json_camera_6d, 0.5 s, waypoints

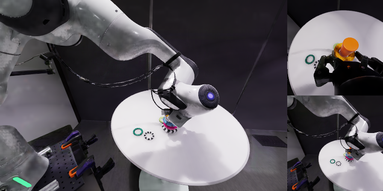R 168 106 616, -5 29 95, 100 -2 6, 87. Camera 514, -1 -88 -48
{"arm": {"position": [0.168, 0.106, 0.616], "rotation": [-0.040, -0.956, 0.291, 0.998, -0.024, 0.057], "gripper": 0.087}}

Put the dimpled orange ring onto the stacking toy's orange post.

{"arm": {"position": [0.171, 0.107, 0.617], "rotation": [-0.051, -0.958, 0.282, 0.998, -0.037, 0.055], "gripper": 0.046}}
